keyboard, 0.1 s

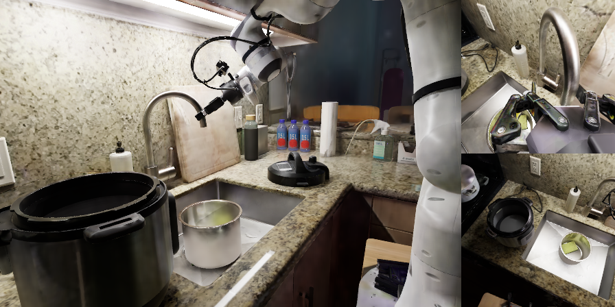R -113 87 927, -83 56 -5, -5 2 100, 71. Camera 354, -1 23 97, 100 3 0

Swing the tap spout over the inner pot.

> a4 s19 e2 l1 x1
